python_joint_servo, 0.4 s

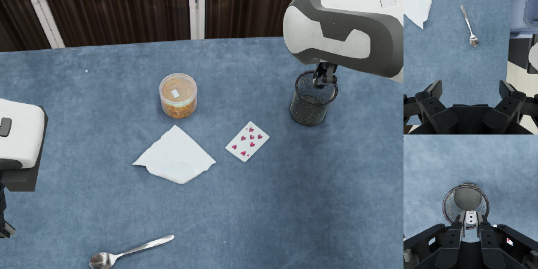R joints -10 25 13 -108 -7 132 59, 635 -232 144, 0 0 -100, -99 14 0, 15. L joints 1 -40 0 -154 1 112 45, 328 257 301, -3 1 -100, -100 0 3, 85. Camera 119 5 868, 47 0 -88, -1 -100 0
right.servo_j([-0.175, 0.434, 0.219, -1.879, -0.124, 2.303, 1.034])
right.gripper.move(0.015)
left.servo_j([0.020, -0.694, -0.002, -2.681, 0.014, 1.963, 0.791])
left.gripper.move(0.085)

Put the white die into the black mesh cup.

right.servo_j([-0.167, 0.521, 0.203, -1.847, -0.144, 2.357, 1.036])
right.gripper.move(0.000)
